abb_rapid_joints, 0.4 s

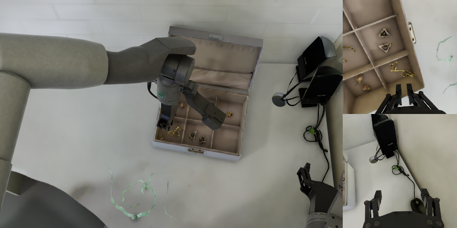R joints -8 20 -2 -124 29 60 -12, 467 -223 213, 80 11 -59, 14 -99 0, 72. L joints -90 23 125 -71 -49 38 -55, 426 143 82, -19 -8 -98, -97 -10 20, 11. Camera 156 -27 1119, 27 16 -95, 51 -86 0
T_ROB_R: MoveAbsJ [-8.2,19.7,-2.2,-124.5,29.3,60.1,-11.9], vmax, fine, tool0;
T_ROB_R: g_MoveTo 72.4;
T_ROB_L: MoveAbsJ [-90.1,23.3,125.2,-70.5,-49.2,38.4,-55.1], vmax, fine, tool0;
T_ROB_L: g_MoveTo 10.8;

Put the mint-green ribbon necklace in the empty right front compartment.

T_ROB_L: MoveAbsJ [-88.8,33.6,114.5,-88.7,-62.0,60.8,-30.5], vmax, fine, tool0;
T_ROB_L: g_MoveTo 18.9;
